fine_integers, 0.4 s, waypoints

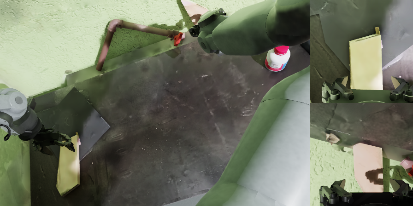R 697 -430 122, 75 -14 -64, -7 95 -29, 88. L 391 217 72, -22 3 -97, -16 -99 0, 89. Camera 71 -239 854, 44 9 -89, -25 -94 -22
69666,-42982,12194,-2362,22760,-3026,8815,39122,21681,7175,-30959,2466,3555,8940

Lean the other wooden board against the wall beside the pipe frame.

69692,-42992,12168,-2344,22752,-3008,8940,39253,22729,4434,-30880,2469,3576,8940
